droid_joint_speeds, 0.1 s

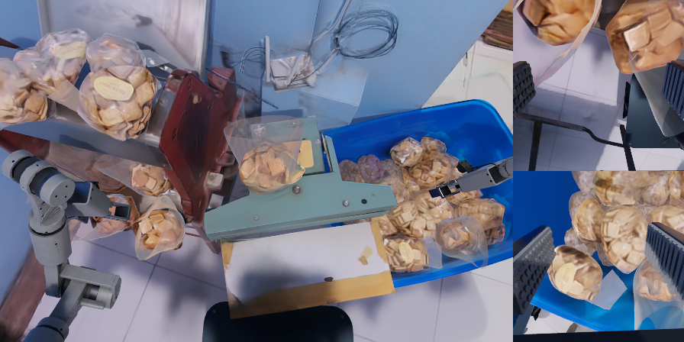R joints -70 65 101 -70 54 92 -28, 535 -441 -82, 8 27 -96, 45 -87 -21, 64. L joints 43 93 -99 -108 -22 150 -29, 376 429 78, -1 -1 -100, 1 -100 1, 81. Camera 191 74 896, 36 2 -93, 4 -100 0

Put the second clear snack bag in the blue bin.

[0.25, 0.11, -0.03, 0.02, 0.12, 0.02, -0.09, 0.19, 0.00, 0.00, 0.00, 0.00, 0.00, 0.00, 0.00, 0.00]
